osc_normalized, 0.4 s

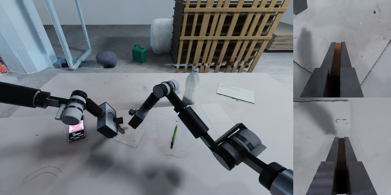R 622 75 31, 16 44 -88, 91 -41 -4, 0. L 571 122 35, 14 -43 -89, -98 -21 -5, 0. Base. Head 0 39. Camera 128 0 621, 78 0 -63, 0 -100 0

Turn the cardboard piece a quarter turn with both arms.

[-0.001, 0.002, 0.003, 0.000, 0.000, 0.000, 1.00, -0.072, -0.103, -0.022, -0.026, 0.008, -0.046, 1.00, 0.000, 0.000, 0.000, 0.000, 0.000]
